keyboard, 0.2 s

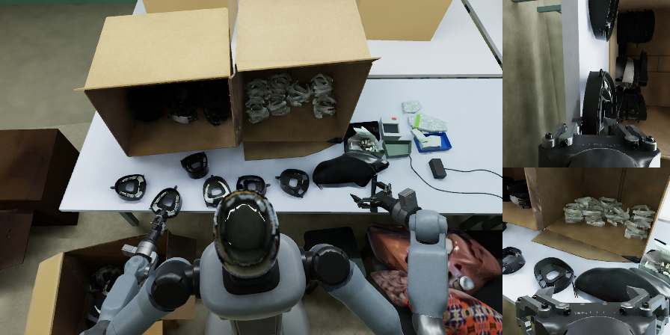R 394 1043 540, -38 57 73, 88 -3 48, 103. L -419 1281 559, 18 27 95, 4 -96 26, 31. Camera 1303, -2 85 52, 100 2 0

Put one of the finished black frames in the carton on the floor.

L> r18 x31
